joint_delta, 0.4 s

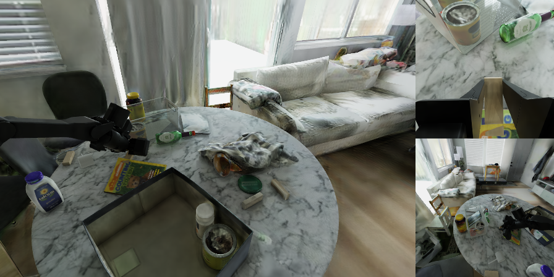R joints 5 131 102 -22 -14 -15, 577 94 68, 59 29 -76, 43 -90 -2, 20. Camera 223 -507 562, 68 46 -57, 57 -82 1

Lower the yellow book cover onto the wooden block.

R496543656291530471493
